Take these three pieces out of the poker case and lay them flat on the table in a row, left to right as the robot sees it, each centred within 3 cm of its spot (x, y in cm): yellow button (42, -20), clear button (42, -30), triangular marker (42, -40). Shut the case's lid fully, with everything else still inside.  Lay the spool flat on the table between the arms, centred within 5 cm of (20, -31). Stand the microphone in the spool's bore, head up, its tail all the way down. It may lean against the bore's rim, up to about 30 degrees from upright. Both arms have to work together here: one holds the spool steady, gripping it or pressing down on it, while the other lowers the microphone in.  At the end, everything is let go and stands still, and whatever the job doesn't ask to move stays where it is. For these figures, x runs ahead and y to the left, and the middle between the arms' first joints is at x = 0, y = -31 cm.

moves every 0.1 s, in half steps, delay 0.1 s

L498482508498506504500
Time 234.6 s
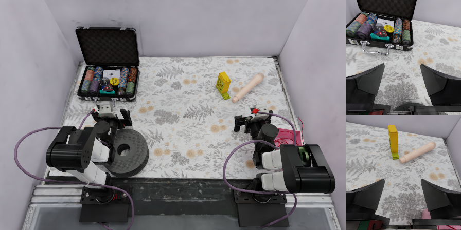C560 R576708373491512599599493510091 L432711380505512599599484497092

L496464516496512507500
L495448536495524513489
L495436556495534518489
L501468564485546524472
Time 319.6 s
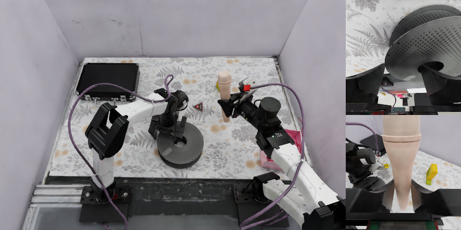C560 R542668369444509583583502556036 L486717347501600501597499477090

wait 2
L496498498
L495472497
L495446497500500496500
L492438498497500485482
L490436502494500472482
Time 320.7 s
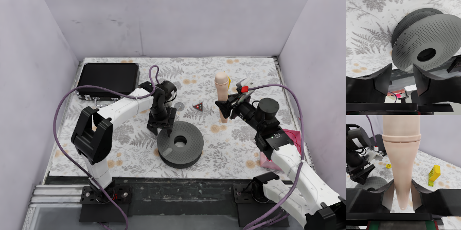C560 R539667367442508581581502558036 L484708349516599502597484480053

R430518457503486506490 L507502495485508438466
R434526458502488505490 L514504496489508435480
R435530461502488505490 L520514497490510438473
R436526462501490507490 L522520496491510443486
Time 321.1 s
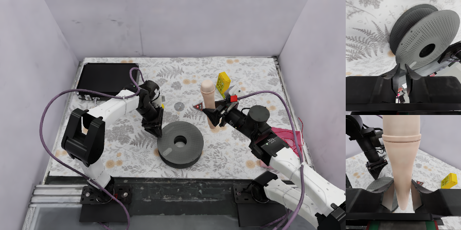C560 R524665357430504571571501570036 L479710349541591493590458486011

R435524464503490508490 L526522498496510455493
R433524465501490507490 L524526497498510465500
R433524465502490505490 L522520498499508477500
R434524466503490506490 L517514498498506483500
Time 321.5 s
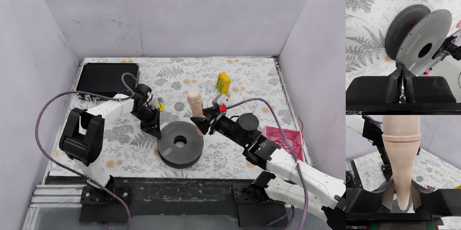C560 R514666351423501564564501577036 L480712349555583492582444486000

R438526476503492506490 L511512497496506486500
R441530487503494506490 L508512493494506490500
R449534507 L505512491493504492500
R456534520 L504514488492504494500
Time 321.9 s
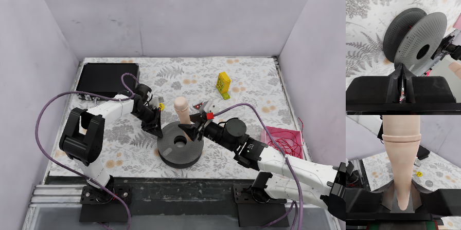C560 R502668345418499557557501582036 L482713350558581493579441483000

R474526520502504505490 L503512490492504494500
R479520518503504506490 L502510492495504497500
R484512514503502506490 L499510493
R484514514503502506490 L497510496
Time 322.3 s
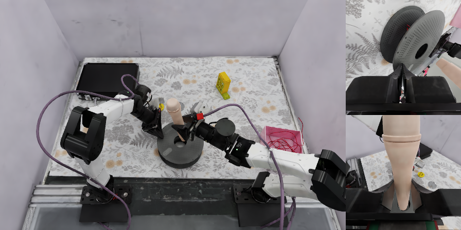C560 R496673348418500557557501582036 L482713349562578490576437484000

R488516510 L495510497
R492514507502502505490 L495510497
R493512505502502505490 L494510499
R495516504 L494510499
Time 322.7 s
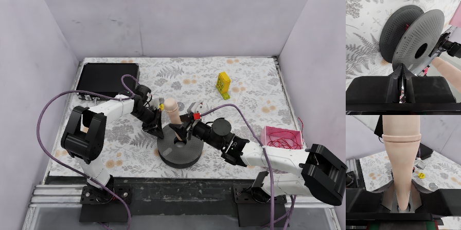C560 R493675350418498557557501582036 L483713349563577489575436484000

R495524504 L494508499
R496526503 L494508499
R499524502 L493508501
R503522499 L493508501
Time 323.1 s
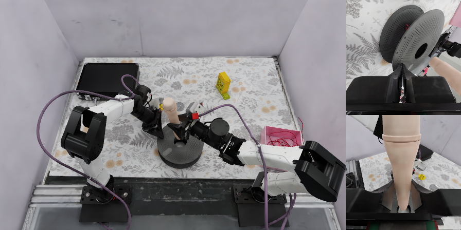C560 R492676351418497557557501582036 L483713349563577489575436484000

R505520498 L493508501
R506520497 L493508501
R506522497 L493508501
R506524497 L493508501
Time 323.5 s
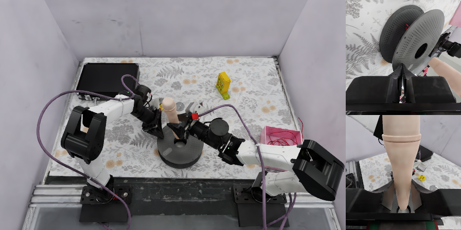C560 R492676351418495557557501582036 L483713349563577489575436484000

R506524497 L493508501
R504518497 L493508501
R501508498 L494508499
L494508499
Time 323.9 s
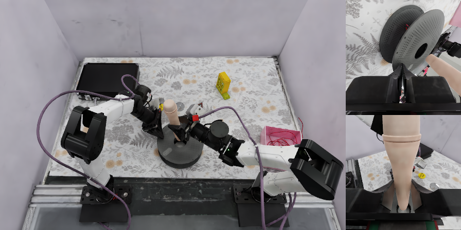C560 R492679351418497558558502582036 L483713349563577489575436484000

L493508501
L493508501
L493508501
L494508499
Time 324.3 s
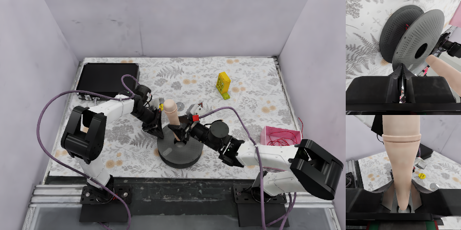C560 R492678350419496558558502582036 L483713349563577489575436484000

R503524499501500498506 L493508501
R505546498 L493508501
R508566497499500497500 L493508501
R509570496 L493508501
R506558497 L493508501
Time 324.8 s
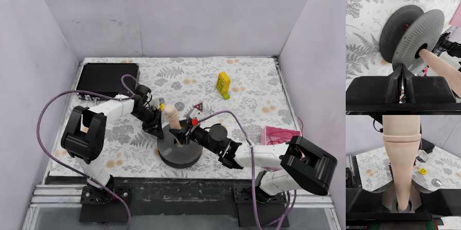C560 R493688350419501558558502581036 L483713349563577489575436484000

R506548497507500508500 L493508501
R505538498509500509500 L493508501
R504526497508500511500 L493508501
R500496500510500512500 L493508501
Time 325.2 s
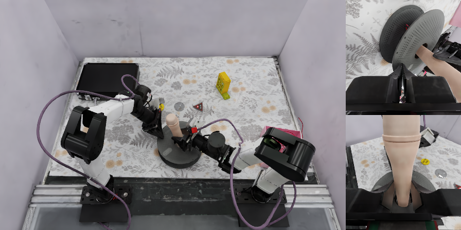C560 R495702349419505558558502581036 L483713349563577489575436484000

R504490497510500512500 L494508499
R511498492505500507500 L494508499
R517502489504500505500 L493508501
R521502486 L493508501
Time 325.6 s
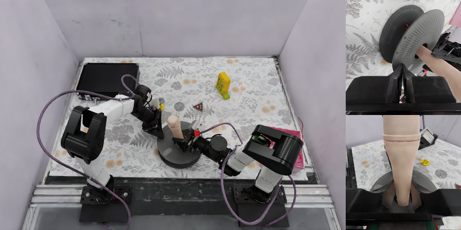C560 R496702348419499558558502581036 L483713349563577489575436484000

R521506486 L493508501
R515506490 L493508501
R514510491 L493508501
R515512490 L493508501
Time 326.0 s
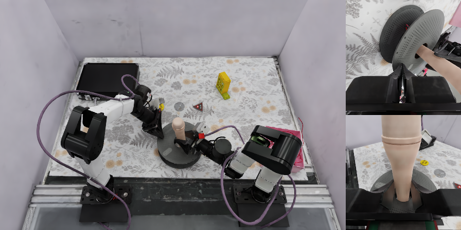C560 R499702346419496558558502581037 L483713349563577489575436484000

R517512489 L493508501
R519512485498500495500 L493508501
R517514489497500494500 L493508501
R512510490498500495500 L493508501502498505500
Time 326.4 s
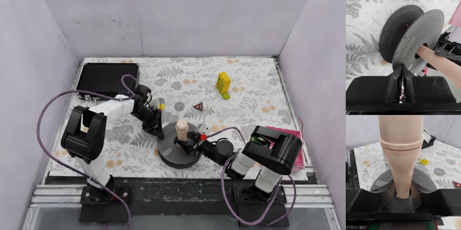C560 R500702345419496558558502581037 L483713349563577488575436484000

R507510495498500495500 L493508501502498505500
R505510498 L493508501502498505500
R504510497 L494508499
R504510497 L494508499
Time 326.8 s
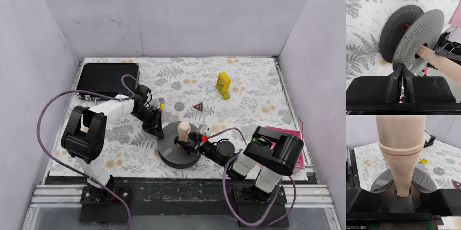C560 R501702345419496558558502581036 L483713349563577488575436484000

R504510497498500495500 L493508501
R504510497 L493508501
R503510499 L493508501
R503510499 L494508499
R501510498 L494508499
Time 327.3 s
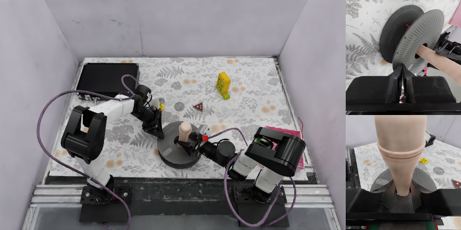C560 R501702344419496558558502581036 L483713349563577488575436484000

R501510498 L494508499
R500510500 L494508499
R502510501 L494508499
R503508499 L494508499
R501508498 L494508499
R500508500 L494508499
R500508500 L494508499
R500508500 L494508499
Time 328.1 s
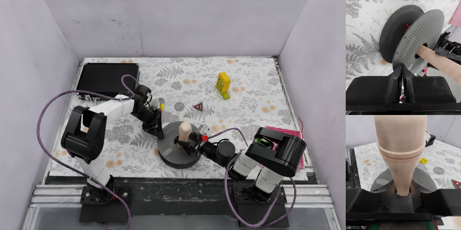C560 R501702344419496558558502581036 L483713349563577488575436484000

R500508500 L493508501
R500508500 L493508501
R502508501 L493508501
R502508501 L494508499
R500508500 L494508499
R502508501 L494508499
R500508500 L494508499
R500508500499500497540 L494508499
R502508501497500496540 L494508499
R500500500500500500537 L494508499
R496474503504500509507 L493508501
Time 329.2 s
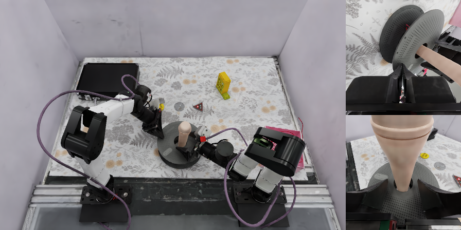C560 R502707344419504558558501581075 L483713349563577488575436484000

R494462503508500515500 L493508501
R494460503508500515500 L494508499
R494462503508500515500 L494508499
R494468503505500512500 L494508499
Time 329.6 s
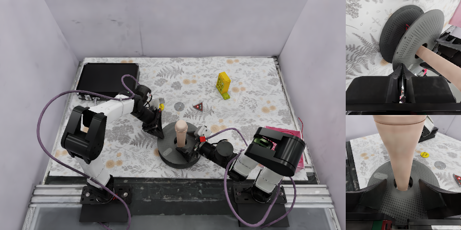C560 R502707344419503558558501581080 L483713349563577488575436484000

R496476503504500509500 L493508501
R496486503 L494508499
R512486490499500502500 L494508499
R529486479496500495500 L494508499
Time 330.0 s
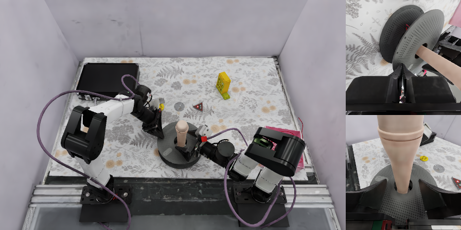C560 R502704344419500558558501581080 L483713349563577488575436484000

R540486471493500492500 L481492501
R545504470488500485500 L470476505
R540534471481500476500 L453460507
R538560475476500467500 L437444512
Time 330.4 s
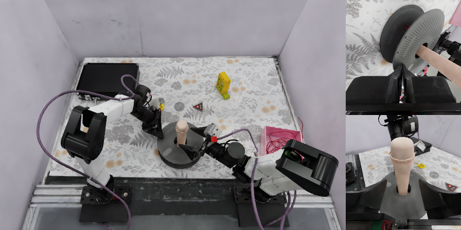C560 R506692341419490558558502581080 L482713349563577488575436484000

R535568476474500464500 L427428518
R535566476474500464500 L427412518
R533562476474500464500 L451420511506504497500
R529554479476500465500 L475434500506504497500
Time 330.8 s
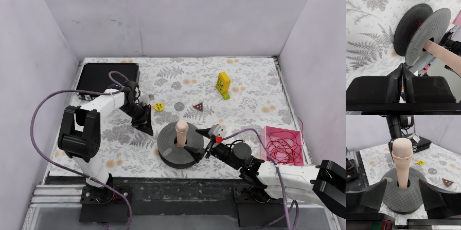C560 R511691338419496558558502581080 L470709353560580489578439487000

R520552488477500470500 L496450491505504496500
R510544494482500475500 L505456494505502494500
R504538497485500481500 L509456500508502493500
R501532498488500485500 L510456503508500493500
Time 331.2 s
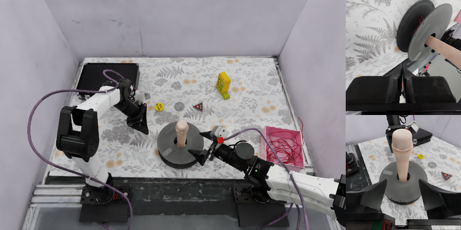C560 R514693335419506558558501581080 L467707352559580487579440486000

R500518500492500489500 L509458505508500493500
R497510501493500492500 L509470505505500494500
R497506501496500495500 L509486500
R497504501 L508498497
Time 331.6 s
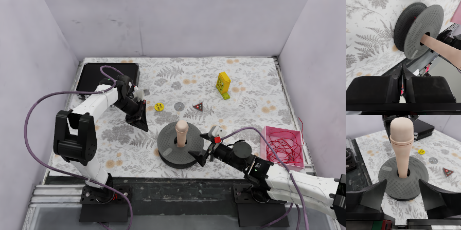C560 R514696335419511558559501581080 L467702353559580491578440483000

R500504500 L506502497
L505502498
L504504500
L502504501
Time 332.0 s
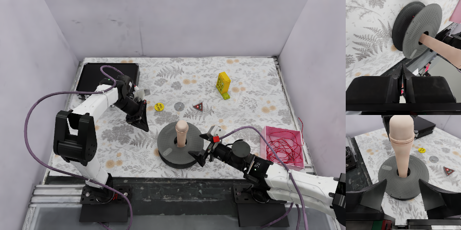C560 R514697335420513558559502581080 L468701352560579490577439483000

L502504501
L500506500
L500506500
L500506500
L500506500
L498504499
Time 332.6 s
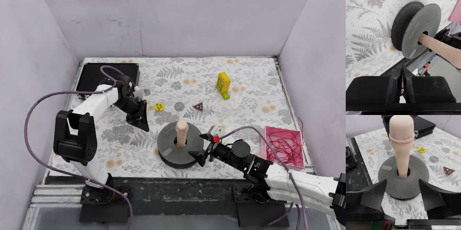C560 R514697335420513558559502581080 L468701352561579490577438484000

hold
hold
hold
L498502499500500500540
L498500499500500500540
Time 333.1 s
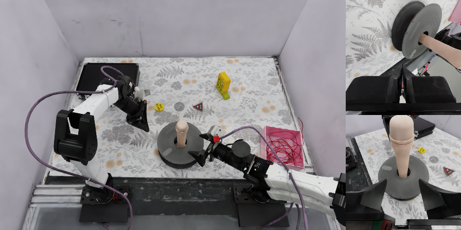C560 R514696335419513558559502581080 L468702352561579489577438484003

L500500500500500500540
L498500499500500500532
L500502500500500500529
L500500500500500500518
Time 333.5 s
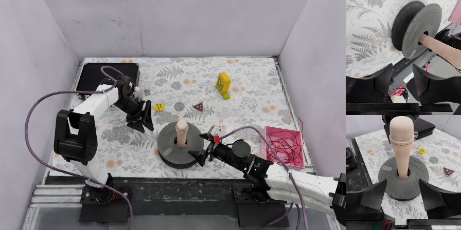C560 R514696335419512558559502581080 L468702352561579489577438484061

hold
R501504498
R501504498
hold
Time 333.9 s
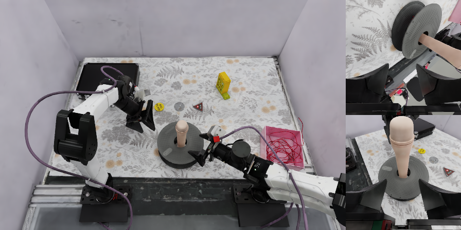C560 R514696335419512558559502581080 L468702352561579489577438484070

R501504498
R501504498
R501504498
R501506498
